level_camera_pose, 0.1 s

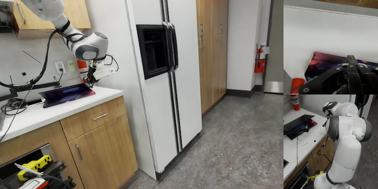R -354 160 875, -49 78 39, -62 1 -79, 0. Camera 458, -5 29 96, 99 15 0
R412540469451578539438501421000

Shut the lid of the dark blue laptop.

R401532480446576537443499418000
